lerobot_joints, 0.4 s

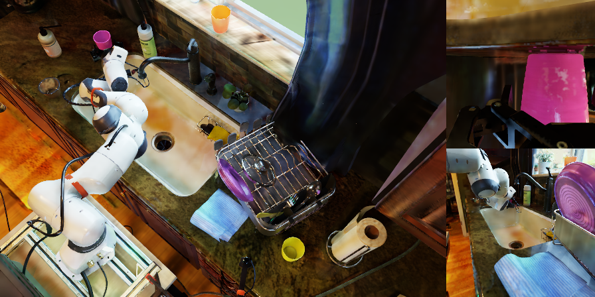R joints 10 90 54 -72 -42 203 -31, 605 657 43, 42 87 -26, -90 43 0, 88. Camera 45 -585 1409, 34 31 -89, 68 -74 1
{"j1.pos": 9.9, "j2.pos": 90.0, "j3.pos": 54.1, "j4.pos": -71.8, "j5.pos": -42.0, "j6.pos": 202.6, "j7.pos": -31.4, "grip.pos": 100}

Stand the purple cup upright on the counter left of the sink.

{"j1.pos": 9.4, "j2.pos": 89.1, "j3.pos": 55.0, "j4.pos": -72.0, "j5.pos": -41.6, "j6.pos": 201.5, "j7.pos": -31.3, "grip.pos": 100}
